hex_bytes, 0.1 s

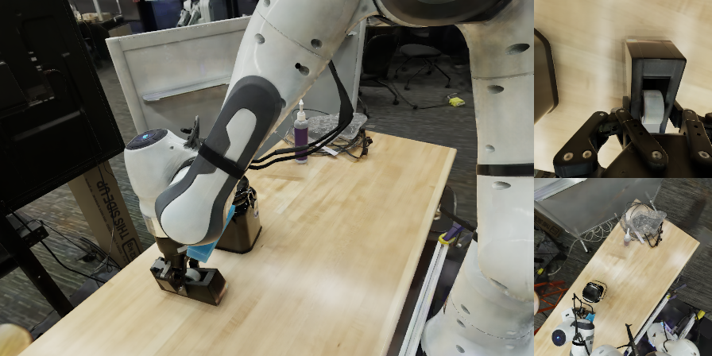R -206 561 421, 0 100 -3, -30 -3 -95, 48. Camera 599, -4 58 81, 100 6 0

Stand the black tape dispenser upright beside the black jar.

8057FD7FF7FC7FC7F5EA0
